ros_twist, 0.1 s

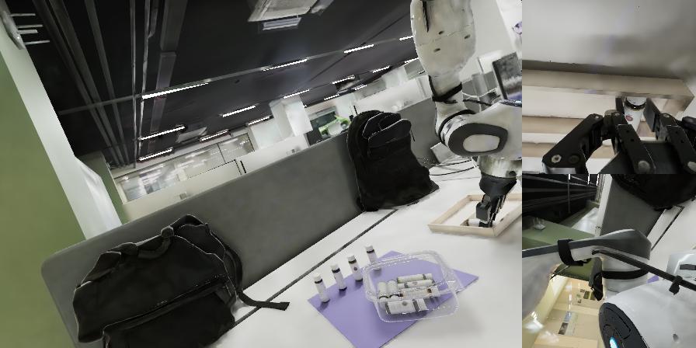R 437 -230 20, 42 -2 -91, 4 100 0, 28. Camera 48 597 431, 89 -46 -5, -44 -81 -37

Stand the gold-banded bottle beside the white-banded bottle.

twist: {linear: {x: -0.014, y: 0.004, z: 0.033}, angular: {x: 0.00, y: 0.00, z: 0.00}}
gripper: {position: 0.001}
